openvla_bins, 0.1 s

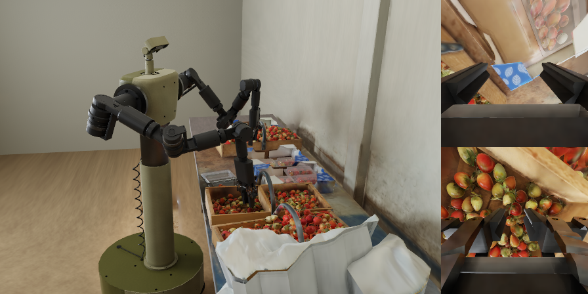R 121 239 1680, 14 93 35, 57 22 -80, 30. L 183 -22 2218, -4 94 35, -34 32 -89, 78. Camera 857, 0 -94 -34

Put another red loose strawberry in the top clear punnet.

129 134 130 128 128 128 85 128 128 128 128 128 128 255
